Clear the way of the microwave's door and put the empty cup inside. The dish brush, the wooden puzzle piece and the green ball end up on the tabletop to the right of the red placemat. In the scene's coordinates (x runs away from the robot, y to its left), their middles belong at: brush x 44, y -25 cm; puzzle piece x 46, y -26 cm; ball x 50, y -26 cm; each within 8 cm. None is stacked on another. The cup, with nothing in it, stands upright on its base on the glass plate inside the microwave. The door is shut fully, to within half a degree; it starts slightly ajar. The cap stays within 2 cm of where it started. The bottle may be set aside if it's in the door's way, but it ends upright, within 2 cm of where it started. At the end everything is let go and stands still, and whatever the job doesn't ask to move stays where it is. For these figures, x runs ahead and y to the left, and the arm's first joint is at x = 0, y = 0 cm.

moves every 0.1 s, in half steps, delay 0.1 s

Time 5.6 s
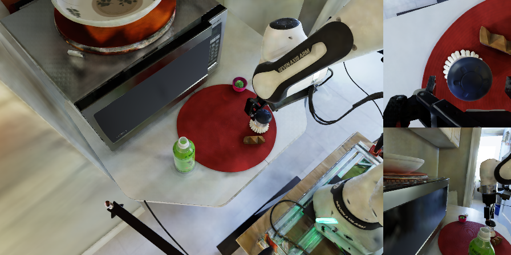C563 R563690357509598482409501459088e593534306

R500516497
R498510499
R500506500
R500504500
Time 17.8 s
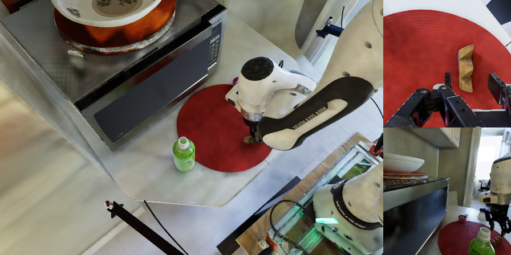C563 R554691341521598500501500400052e591532300

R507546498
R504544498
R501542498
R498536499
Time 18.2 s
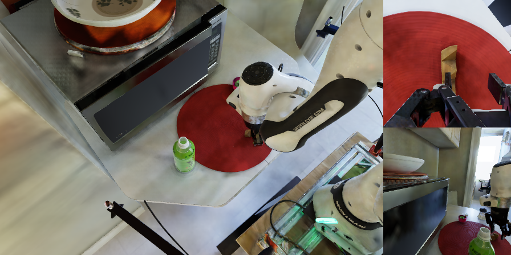C563 R556697341522598500502500400052e588534303

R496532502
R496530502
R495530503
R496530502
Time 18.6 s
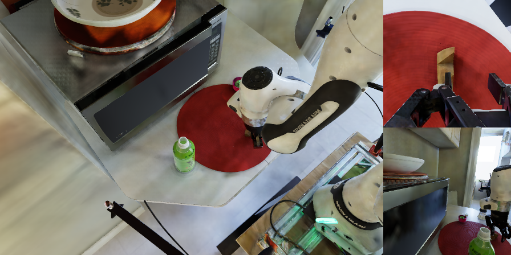C563 R557700341522598500502500400052e586535306

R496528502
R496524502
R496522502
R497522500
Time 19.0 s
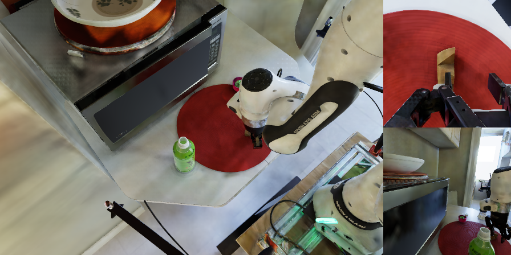C563 R557700341522598501502501400052e585536306

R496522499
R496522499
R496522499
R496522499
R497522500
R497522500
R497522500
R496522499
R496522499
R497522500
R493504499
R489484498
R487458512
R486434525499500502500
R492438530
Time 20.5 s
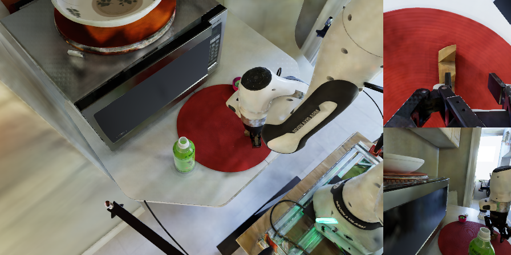C563 R555698343521598501501501400052e587535305

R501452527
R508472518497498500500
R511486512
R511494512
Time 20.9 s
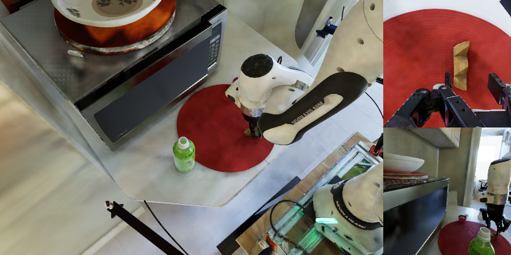C563 R555693347521598503503502400052e590533302

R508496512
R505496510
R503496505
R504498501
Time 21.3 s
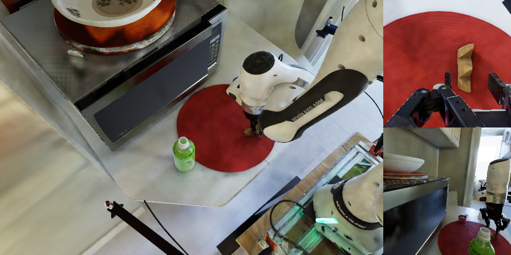C563 R555692349520598503503502400052e590533303

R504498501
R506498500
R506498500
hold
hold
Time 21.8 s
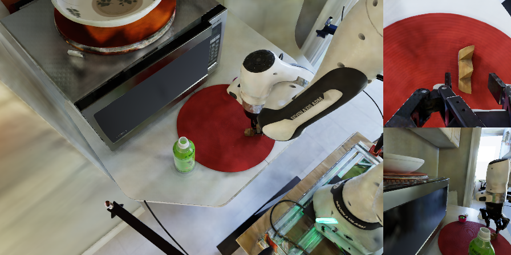C563 R556692349521598501502501400052e591533303

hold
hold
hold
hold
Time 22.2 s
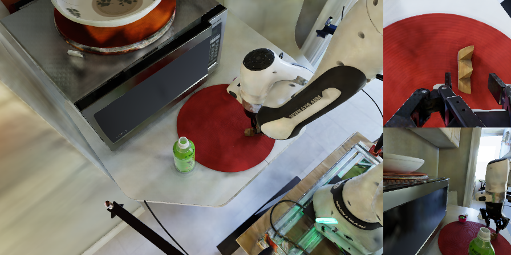C563 R556692349521598501503500400052e590533303

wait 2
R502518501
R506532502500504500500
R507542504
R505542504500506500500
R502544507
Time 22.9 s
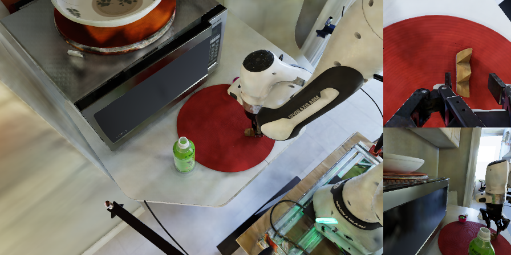C563 R557695348522598499502498400052e589534305

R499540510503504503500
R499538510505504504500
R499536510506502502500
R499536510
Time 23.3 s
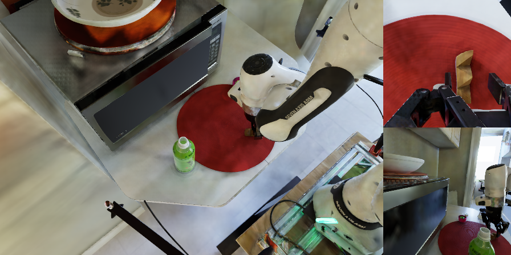C563 R558698348522598498500498400052e587536308

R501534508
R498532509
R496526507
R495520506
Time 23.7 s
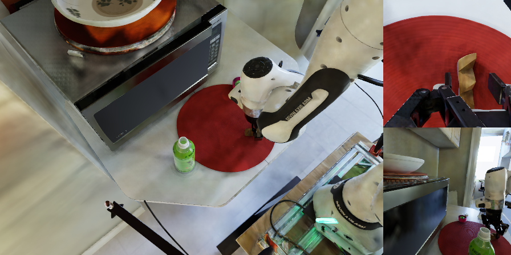C563 R558701348522598498500498400052e585537310

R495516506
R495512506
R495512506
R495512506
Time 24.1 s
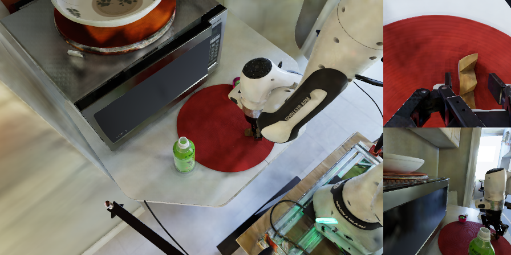C563 R558702349522598499500499400052e584538311

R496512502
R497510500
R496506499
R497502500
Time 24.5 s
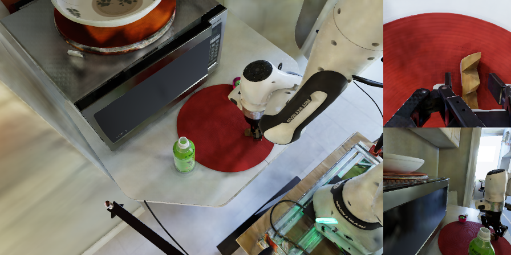C563 R558703349521598500500500400052e583539312

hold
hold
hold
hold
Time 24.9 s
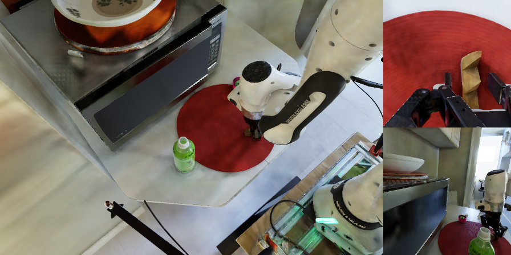C563 R557703349521598500500500400052e583539312

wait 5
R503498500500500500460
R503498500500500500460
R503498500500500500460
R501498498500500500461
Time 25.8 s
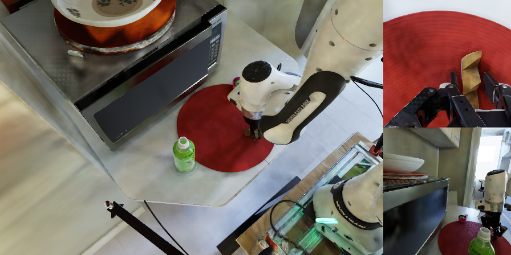C563 R557703349521598500500500400029e583539312

R501498498500500500471
R501498498500500500478
R501498498500500500478
R501498498500500500478
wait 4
R500472503500502500490
R499448504
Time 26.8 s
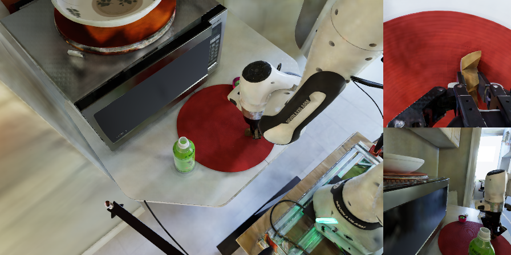C563 R557703349521598501500501400022e585538311

R508434531499518502490
R517426551497534503490
R527444570497544503490
R532466583497550503490
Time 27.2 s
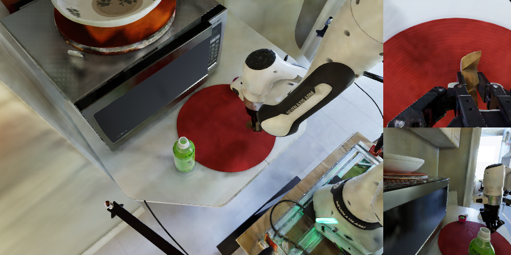C563 R560694357519598499483502402022e589535308

R520488559496536502490
R519502561495536503490
R518508565493542502490
R511512552493532502490
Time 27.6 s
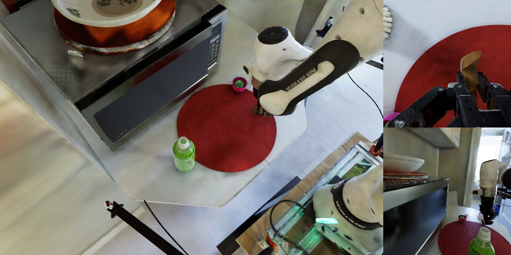C563 R565691367517598496464502407022e592535309

R516516564494538500490
R517518572493544499490
R510518556493536499490
R512518566493538499490
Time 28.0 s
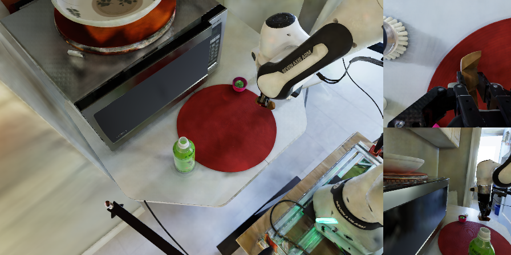C563 R569690376515599493448502415022e592536313

R513520571493544499490
R507520556493536499490
R509520566493540499490
R513522571492546501490
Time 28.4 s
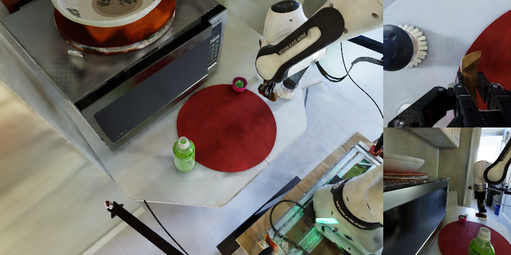C563 R572690384514599491435502424022e592539317

R507520556492536501490
R509526563490538499490
R508530562491540498490
R503532555493536499490
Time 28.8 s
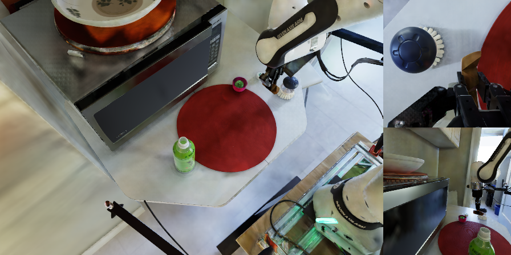C563 R575690393513598487422502437022e591541322

R498544546493528499490
R494554532492522501490
R492558522492518501490
R490556518492514501490
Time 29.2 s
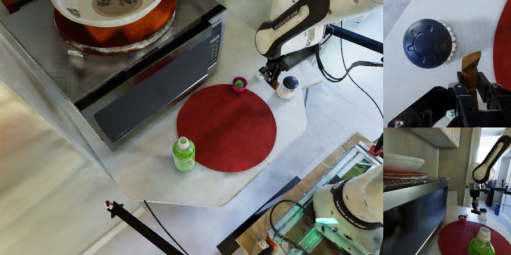C563 R577694398512598485416502447022e590545327

R488544514493510502490
R487540510493508502490
R485538505495506503490
R485538503495506503490
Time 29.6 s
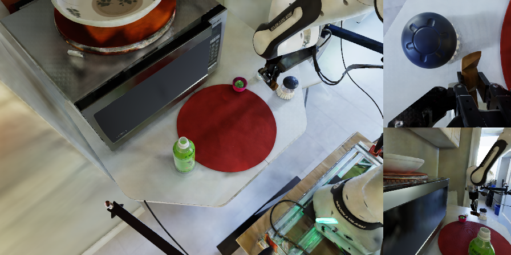C563 R578697400512598484414502449022e588548330

R485542503495506503490
R485542503496504505490
R483540504496504505490
R483536504497504503490
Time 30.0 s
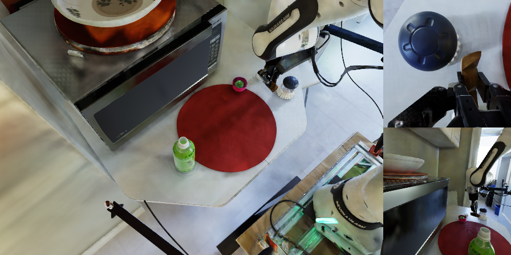C563 R578700399513598482414502449022e588549332

R482532506499504504490
R482528506499504504523
R482526506499504504523
R482524506499504504523
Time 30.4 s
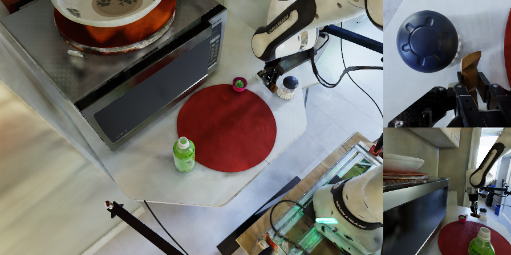C563 R578701399513598482414502449035e587550333

R482524506499504504515
R483524504499502504506
R489518504
R495512503
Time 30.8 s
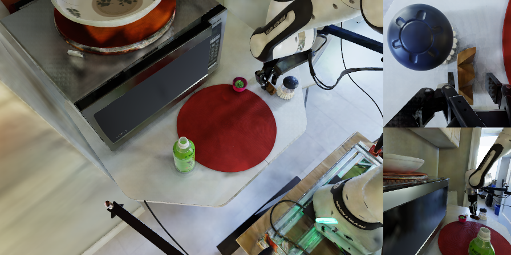C563 R576703400511598482413501451045e586551334

hold
hold
R501494498
R500494497
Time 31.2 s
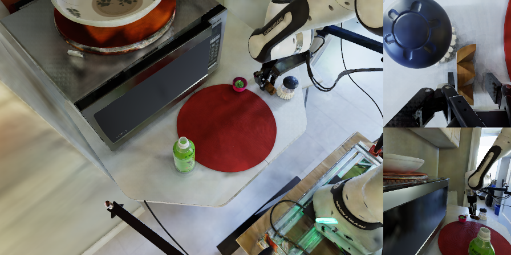C563 R576704401511598482413500451045e586553335

R498494496
R498494496
R501494496
R501494496
R501494496
R501494496
R501494496
R502496494
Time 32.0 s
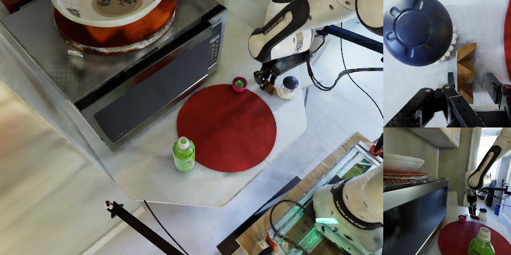C563 R576704401510598482413500450045e586552335

R502498494
R502500494
R501500496
hold
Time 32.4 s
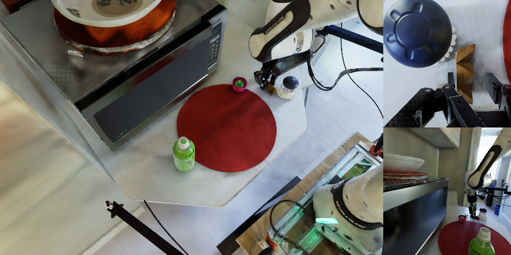C563 R576704400510598482413500450045e586552334

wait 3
R498476506
R495454509
R480418499500504497500
R465392486501506496500
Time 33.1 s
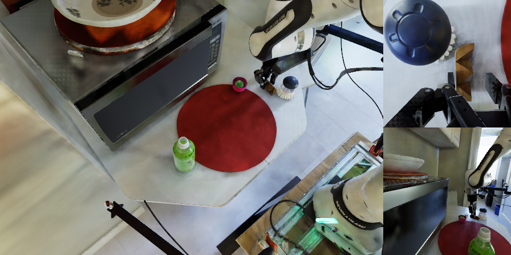C563 R575700401510598482413499450045e587549331

R452398464504508493500
R445416445503510490500
R448438429506510487500
R469464444503508487500
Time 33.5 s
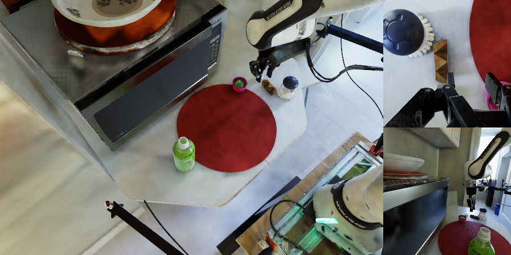C563 R565686395509598483411500454045e588543323

R473468445505508485500
R473468448506510487500
R466462444507510485500
R475468455506508487500
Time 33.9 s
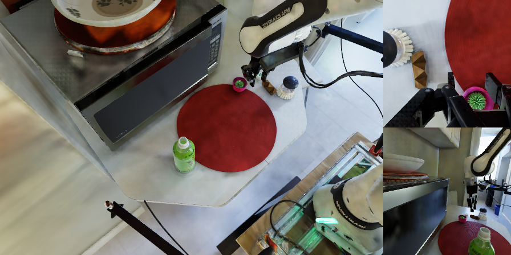C563 R557682386512598485410504457045e588539315

R469462453508508488500
R466460450508510488500
R459456444509512487500
R470466456508508488500
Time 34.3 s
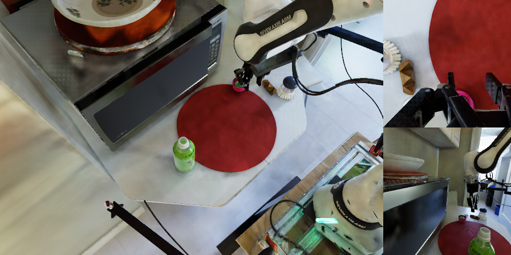C563 R552677379513598486408507461045e589536310

R467464453508508488500
R465462452508510488500
R459458446509510487500
R469466460508508488500
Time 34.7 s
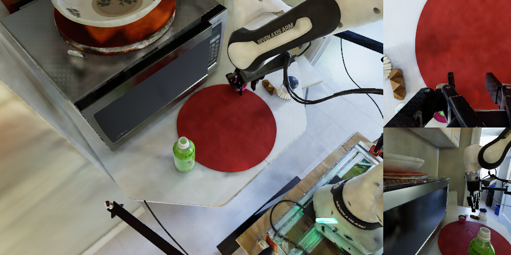C563 R543672370516598487407510464045e591534304

R466464457509508489500
R464462456510510488500
R456458449512512486500
R467466461510508488500
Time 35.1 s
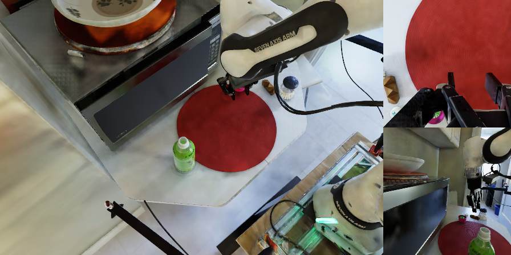C563 R536667362518598489406513468045e592532300

R464464462511508491500
R463464460511508491500
R457460452512510489500
R466468466511508491500
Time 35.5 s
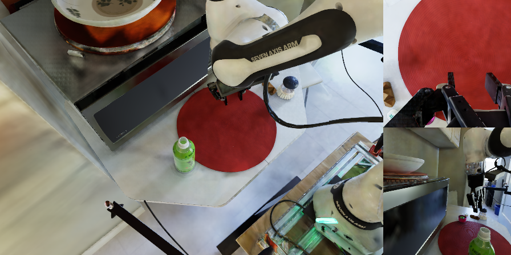C563 R531663355519598490406515471045e593531296

R460466463509506492500
R456466462511504493500
R447462454510504495500
R458468466510504495500
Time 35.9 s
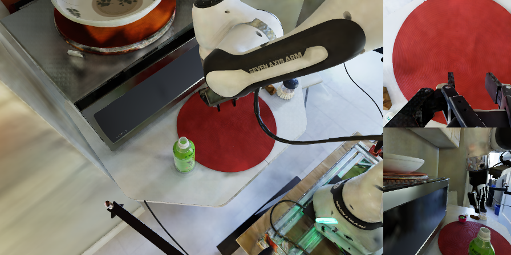C563 R524659347519598493405517472045e594530293

R453468462508502497500
R449468461507502501500
R439466451506500502500
R450472463
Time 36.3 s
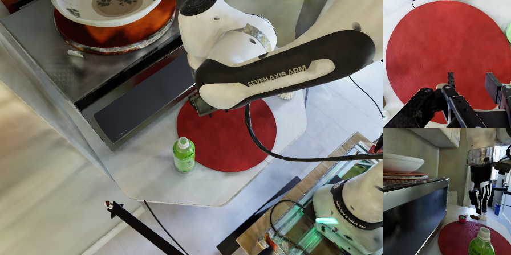C563 R517656340518598496406516471045e594530290

R447472454505500504507
R442472451502498507507
R432472441502496510506
R444476455502498507500
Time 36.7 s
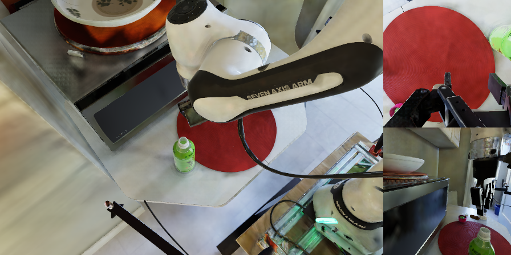C563 R509652331515599497406513467053e595529288

R443480456504496511505
R443484462502494513505
R443486462503494515505
R446488464501494514500
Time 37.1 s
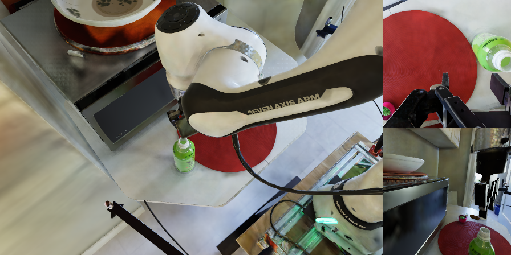C563 R504650326510599499407509464058e596529286

R455490469501494511500
R467494480501496508500
R471496485501496508500
R472496487501496508500
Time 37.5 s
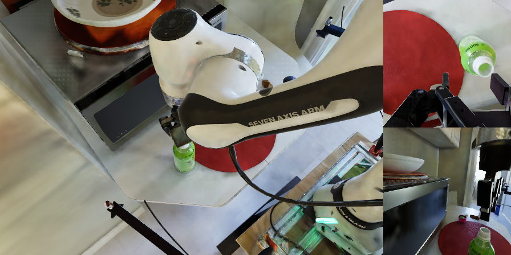C563 R499648322506600499408505461058e596529285

R473496485501496508500
R475496484501494508500
R475496484501494508500
R475496484501494508500
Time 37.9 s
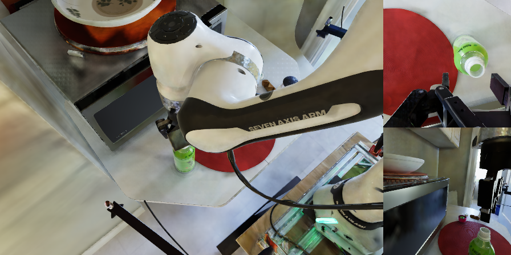C563 R497648320504600500409503459058e596529285

R478498486501496508500
R482498490499498507500
R487500494
R490500497
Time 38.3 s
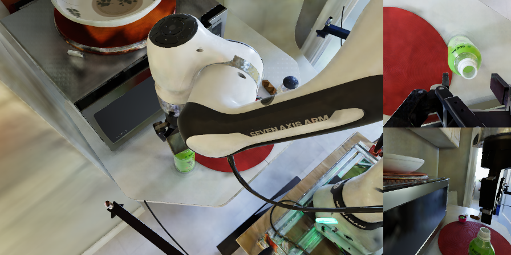C563 R496648318502600499410501457058e596529285

R489500498
R489500498
R491500498
R494500498
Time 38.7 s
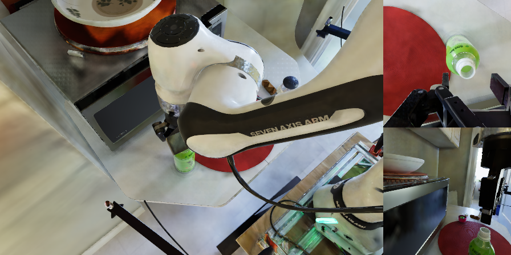C563 R495648318500600499410500457058e596529285

hold
hold
hold
hold
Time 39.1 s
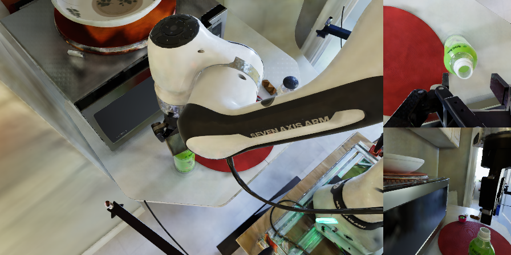C563 R494648318500600499410500457058e596529285

hold
R499520504
R499534504
R499546504
R496542505
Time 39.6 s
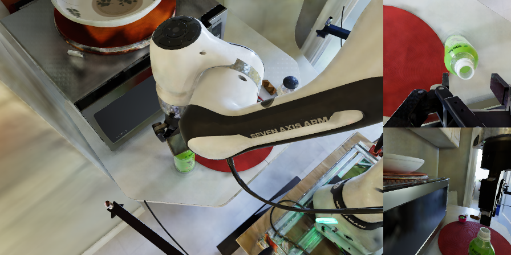C563 R495650318499600499410499457058e596529285

R496540505
R493534505
R493530505
R496528505
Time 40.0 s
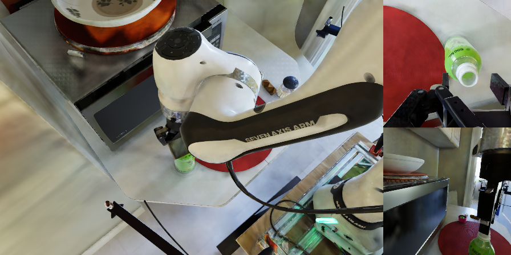C563 R495655318499600499410499457058e593530286

R496526505
R496526505
R496524505
R495518506
